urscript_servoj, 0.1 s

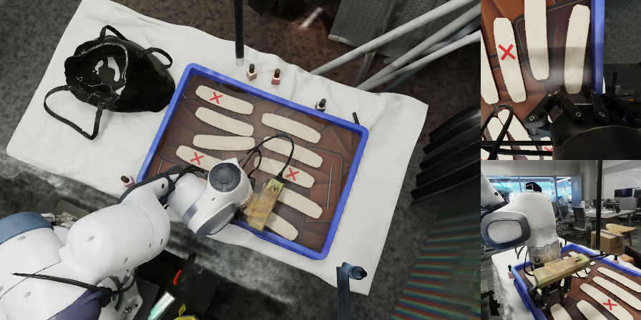R joints -15 4 -21 -148 -11 155 -109, 362 -288 73, -2 -14 -99, -99 14 0, 52. Camera 229 -324 1272, 21 7 -97, 33 -95 0
servoj([-0.2687, 0.0697, -0.3672, -2.5824, -0.1951, 2.7093, -1.9031])
rq_move(103)

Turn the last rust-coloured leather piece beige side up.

servoj([-0.2655, 0.0715, -0.3677, -2.5764, -0.2069, 2.6980, -1.8823])
rq_move(183)
